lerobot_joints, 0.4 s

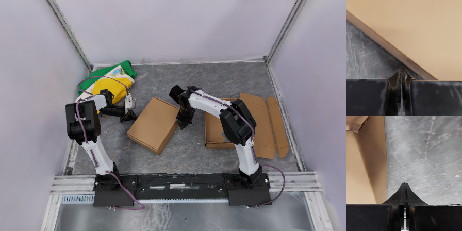R joints 41 120 92 -59 -1 64, 271 -17 57, 3 7 -100, -38 -92 -7, 0. L joints 9 113 66 -46 57 92, 341 235 39, 9 -83 -54, -99 -13 3, 0. Camera -163 -2 982, 48 3 -88, -1 -100 -4
{"right_j1.pos": 41.4, "right_j2.pos": 119.8, "right_j3.pos": 91.8, "right_j4.pos": -58.6, "right_j5.pos": -1.3, "right_j6.pos": 64.0, "right_grip.pos": 0, "left_j1.pos": 9.0, "left_j2.pos": 113.2, "left_j3.pos": 66.1, "left_j4.pos": -46.2, "left_j5.pos": 56.6, "left_j6.pos": 92.1, "left_grip.pos": 0}

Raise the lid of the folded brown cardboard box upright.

{"right_j1.pos": 42.5, "right_j2.pos": 120.4, "right_j3.pos": 92.6, "right_j4.pos": -58.9, "right_j5.pos": -1.4, "right_j6.pos": 66.7, "right_grip.pos": 0, "left_j1.pos": 8.2, "left_j2.pos": 114.2, "left_j3.pos": 67.3, "left_j4.pos": -47.3, "left_j5.pos": 56.4, "left_j6.pos": 93.1, "left_grip.pos": 0}
